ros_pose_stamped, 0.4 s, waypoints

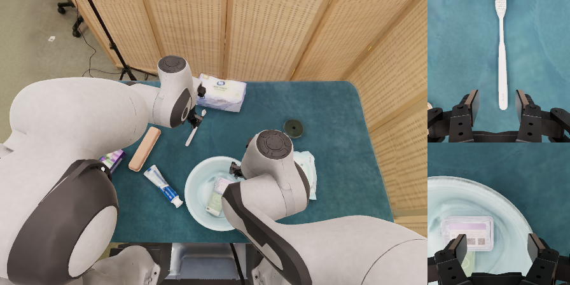R 294 -132 133, -1 1 -100, -32 -95 -1, 65. L 515 89 104, 0 -1 -100, -41 -91 1, 40. Camera 139 -24 858, 37 1 -93, 3 -100 0
right_pose: {position: {x: 0.2935, y: -0.1318, z: 0.1334}, orientation: {x: -0.986, y: 0.165, z: 0.004, w: 0.007}}
right_gripper: {position: 0.0647}
left_pose: {position: {x: 0.5146, y: 0.0888, z: 0.1043}, orientation: {x: 0.978, y: -0.209, z: 0.002, w: 0.004}}
left_gripper: {position: 0.0395}

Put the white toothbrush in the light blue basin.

right_pose: {position: {x: 0.3308, y: -0.2696, z: 0.1433}, orientation: {x: -0.987, y: 0.159, z: 0.001, w: 0.002}}
left_pose: {position: {x: 0.5318, y: 0.0691, z: 0.0787}, orientation: {x: 0.981, y: -0.194, z: -0.001, w: -0.002}}
